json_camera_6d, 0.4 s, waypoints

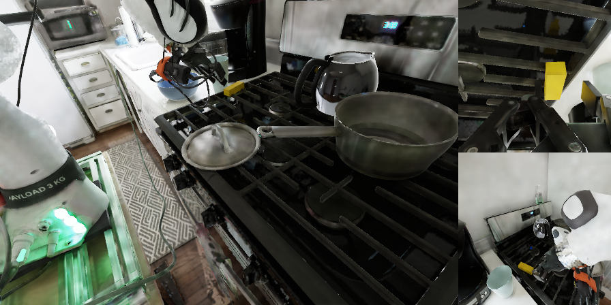R -36 -237 739, 52 32 79, -70 -37 61, 47. Camera 360, -12 -78 -61
{"arm": {"position": [-0.036, -0.237, 0.739], "rotation": [-0.489, 0.872, -0.035, -0.701, -0.368, 0.611], "gripper": 0.047}}

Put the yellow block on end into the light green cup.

{"arm": {"position": [-0.007, -0.219, 0.787], "rotation": [-0.481, 0.876, -0.039, -0.707, -0.362, 0.608], "gripper": 0.047}}
